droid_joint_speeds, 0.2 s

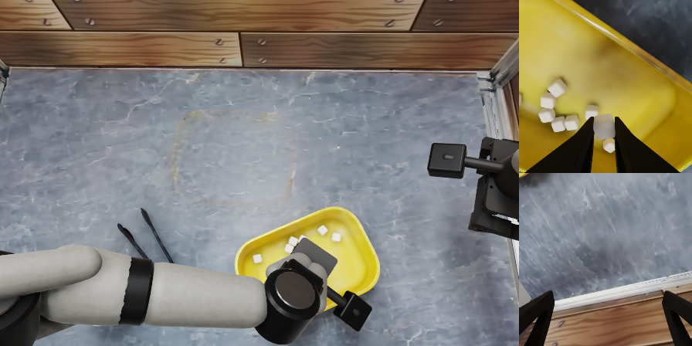R joints -74 66 -78 -97 11 35 -63, 423 -333 207, -1 0 -100, 96 -27 -1, 89. L joints -64 12 -95 -104 -2 53 -51, 305 -71 79, 0 -1 -100, -83 55 0, 16. Camera 254 -24 777, 33 4 -94, 4 -100 -3

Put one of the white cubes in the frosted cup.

[0.00, 0.00, 0.00, 0.00, 0.00, 0.00, 0.00, 0.01, -0.35, 0.17, 0.16, -0.38, 0.17, 0.10, -0.19, 0.89]
